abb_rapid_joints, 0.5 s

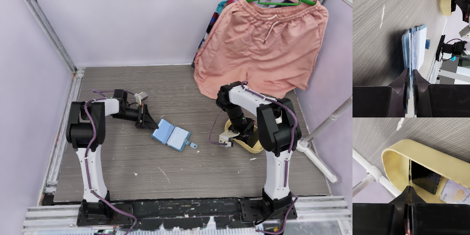R joints 19 122 87 -89 15 -113, 289 -286 63, -42 -42 -80, 54 59 -59, 0. L joints -4 130 78 -30 67 0, 361 120 34, -1 -93 -38, -15 -37 92, 5. Camera -94 29 904, 49 0 -87, -3 -100 -1
T_ROB_R: MoveAbsJ [18.8,121.9,87.3,-89.2,15.1,-113.4], vmax, fine, tool0;
T_ROB_R: g_MoveTo 0.2;
T_ROB_L: MoveAbsJ [-4.3,129.6,78.3,-30.4,67.0,-0.4], vmax, fine, tool0;
T_ROB_L: g_MoveTo 5.4;

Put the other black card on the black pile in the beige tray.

T_ROB_R: MoveAbsJ [19.1,121.9,88.1,-88.7,15.2,-112.7], vmax, fine, tool0;
T_ROB_R: g_MoveTo 0.0;
T_ROB_L: g_MoveTo 0.0;
